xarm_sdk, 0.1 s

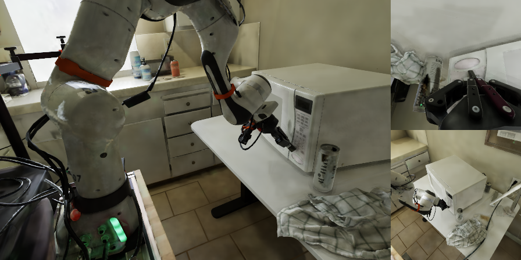R 646 11 88, 49 -47 -73, 64 77 -6, 0. Camera 57 -482 516, 35 84 -42, 90 -42 -9
arm.set_servo_cartesian([646.0, 10.6, 87.9, -175.2, 42.9, 143.3])
arm.set_gripper_position(0)

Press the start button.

arm.set_servo_cartesian([619.9, 28.4, 98.8, -175.4, 43.0, 143.3])
